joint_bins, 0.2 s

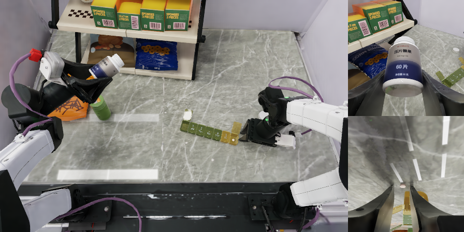R joints 6 90 40 -40 -2 112, 236 -238 13, 2 4 -100, -97 25 -1, 25. L joints 9 71 26 63 61 -17, 323 214 271, 61 -77 16, -79 -62 1, 50. Camera -52 32 755, 45 -2 -89, -1 -100 2

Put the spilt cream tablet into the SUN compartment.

127 127 127 128 128 126 69 128 128 128 128 128 128 24
